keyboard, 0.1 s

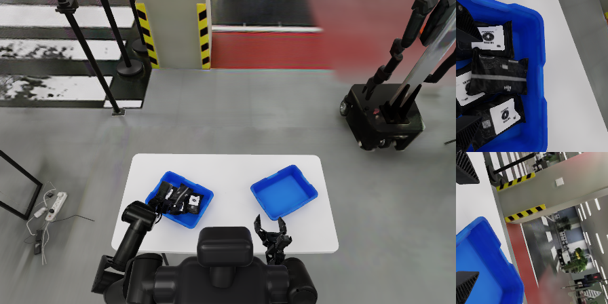R 203 1248 491, -3 13 99, 96 29 -1, 103. L -280 1300 589, 22 79 58, 89 8 -45, 92. Camera 1431, 0 82 57, 100 0 0

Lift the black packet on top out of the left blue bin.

L> a1 f5 w5 k1 e1 j1 x1
